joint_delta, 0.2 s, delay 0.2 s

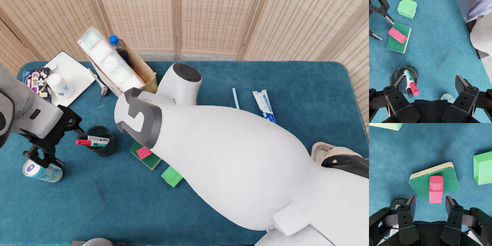R joints 53 15 -16 -132 48 139 11, 375 115 104, -22 37 -90, -84 -55 -1, 50. L joints 0 -34 13 -155 -2 111 76, 299 288 253, -17 -18 -97, -93 36 9, 78. Camera 152 -12 847, 36 2 -93, 5 -100 0

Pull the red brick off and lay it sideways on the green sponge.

R500421478465415470557500 L500502500500500500500499
